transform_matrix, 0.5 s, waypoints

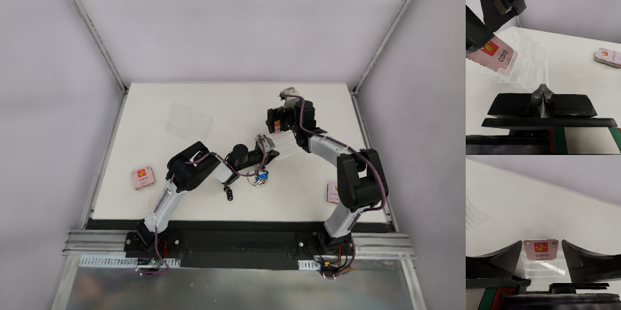R 470 -154 128, 82 39 -41, 42 -91 0, 90. L 354 -153 41, 42 -90 -7, -91 -42 -2, 0. Camera -179 11 941, 50 2 -87, 2 -100 -1
right matrix: 0.377 0.423 0.824 0.470 0.172 -0.906 0.387 -0.154 0.910 -0.004 -0.415 0.128; gripper: 0.090
left matrix: 0.010 -0.906 0.422 0.354 -0.074 -0.422 -0.904 -0.153 0.997 -0.022 -0.071 0.041; gripper: 0.000

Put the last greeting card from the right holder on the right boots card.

right matrix: 0.379 0.410 0.830 0.474 0.171 -0.912 0.373 -0.152 0.910 0.001 -0.415 0.136; gripper: 0.073
left matrix: 0.059 -0.907 0.418 0.352 -0.126 -0.422 -0.898 -0.151 0.990 0.000 -0.139 0.023
